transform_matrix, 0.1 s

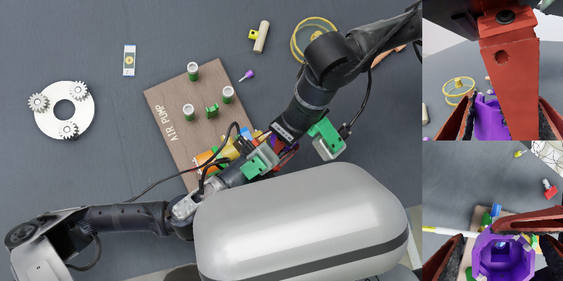R 278 -100 190, -30 23 -92, -41 84 35, 61. L 279 -97 193, 41 -91 -9, -91 -41 -9, 43. Camera 166 75 1037, 17 -5 -98, -26 -96 0
right matrix: -0.858 -0.415 -0.304 0.278 -0.488 0.842 0.230 -0.100 0.161 0.346 -0.925 0.190; gripper: 0.061
left matrix: -0.045 -0.909 0.415 0.279 -0.118 -0.407 -0.906 -0.097 0.992 -0.089 -0.089 0.193; gripper: 0.043

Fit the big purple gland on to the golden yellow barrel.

right matrix: -0.858 -0.414 -0.304 0.282 -0.488 0.842 0.230 -0.104 0.161 0.345 -0.925 0.199; gripper: 0.062
left matrix: -0.032 -0.911 0.410 0.277 -0.114 -0.404 -0.907 -0.097 0.993 -0.075 -0.091 0.193; gripper: 0.000
